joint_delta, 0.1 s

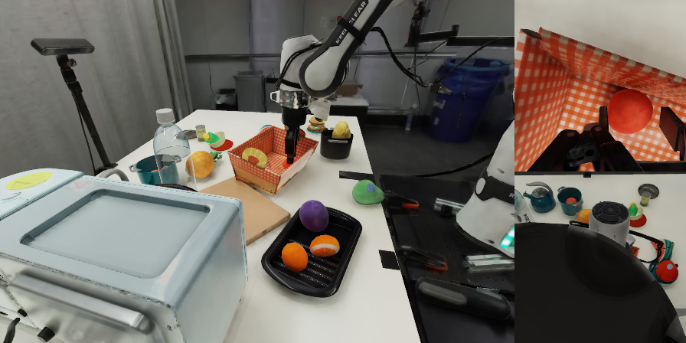R joints -43 16 23 -134 -11 149 -10, 492 -164 62, 0 1 -100, 2 100 1, 53. Camera 412 573 434, 22 -84 -50, -97 -24 -3

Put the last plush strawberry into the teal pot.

R528530473511455516549500
